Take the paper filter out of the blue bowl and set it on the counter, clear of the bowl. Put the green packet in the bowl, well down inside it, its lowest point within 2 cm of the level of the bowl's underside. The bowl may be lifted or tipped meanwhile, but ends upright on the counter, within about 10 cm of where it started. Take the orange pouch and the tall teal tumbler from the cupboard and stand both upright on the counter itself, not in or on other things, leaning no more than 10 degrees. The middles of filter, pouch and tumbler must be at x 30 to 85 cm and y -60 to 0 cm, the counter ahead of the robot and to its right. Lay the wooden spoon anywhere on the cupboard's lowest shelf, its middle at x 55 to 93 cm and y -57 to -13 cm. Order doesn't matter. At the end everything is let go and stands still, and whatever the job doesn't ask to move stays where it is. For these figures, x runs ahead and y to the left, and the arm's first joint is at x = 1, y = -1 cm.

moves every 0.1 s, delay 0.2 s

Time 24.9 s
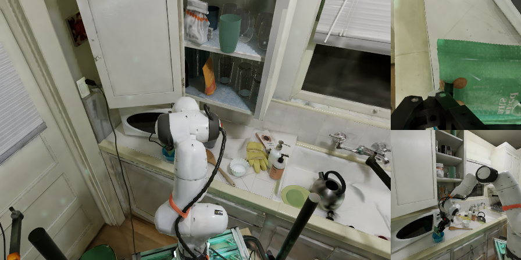C543 R454779517440570539555501583063e489649414

R503519503
R503513502
R503507501
R503504500
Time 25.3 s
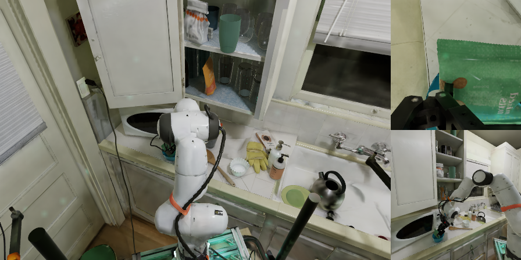C543 R454787518440570539555501583063e489653419

R503502500
R504502499
R504502499
R504502499
R504502498
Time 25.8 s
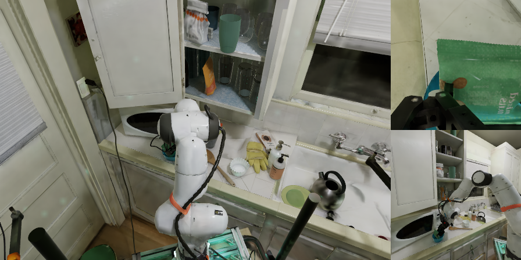C543 R454788518440569539555501583063e489654420

R503502498
R502502497
R501501497
R500500497
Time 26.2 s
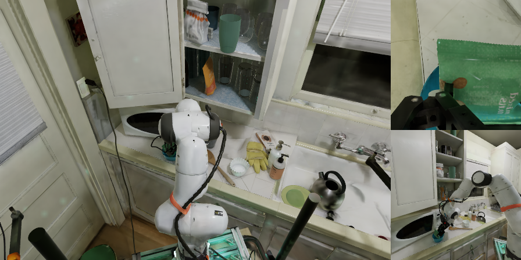C543 R455788519440569541556500583063e490654421

R500500497
R501500498
R501500498
hold
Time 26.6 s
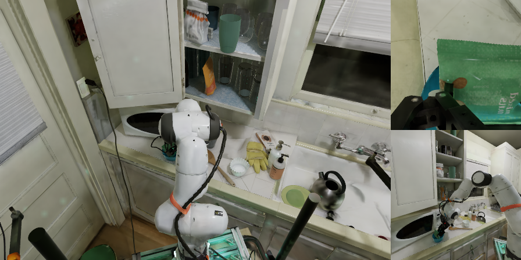C543 R454789518440569540556500583063e490654421

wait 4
R500498500
R500498500
R500498500
hold
hold
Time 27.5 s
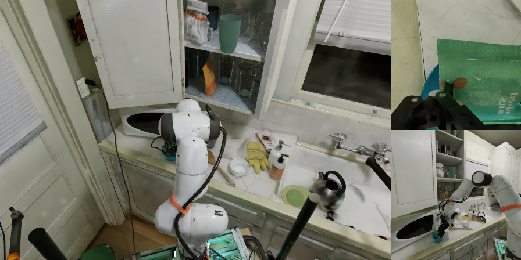C543 R455789518440569540556500583063e490654421

hold
hold
hold
R499500500499500500514
R499500500499500500514
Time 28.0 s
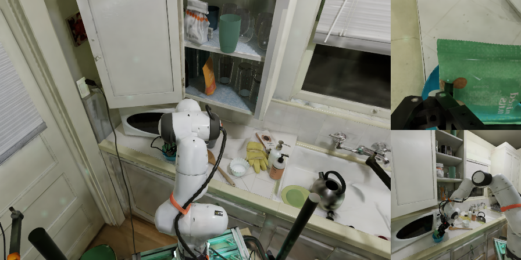C543 R455788518440569541556500583063e490654420

R500500500499500500514
R500500500499500500508
hold
hold
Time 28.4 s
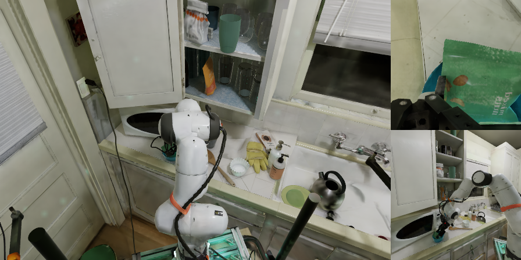C543 R455788518440569540556500583077e490654420

R502496499
R504491498
R508477494
R513465491
